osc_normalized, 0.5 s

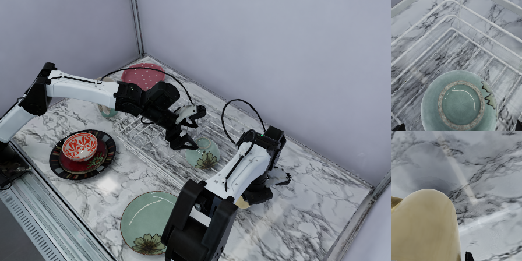R 397 -336 115, 10 4 -99, -49 -87 -8, 6. L 451 -72 126, 51 -55 -66, -72 -69 2, 93. Camera -30 -529 865, 50 46 -73, 68 -73 0

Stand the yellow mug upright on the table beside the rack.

[-0.003, 0.002, -0.075, 0.006, 0.001, -0.002, 1.00, -0.005, 0.002, -0.005, 0.000, 0.000, 0.000, -1.00]
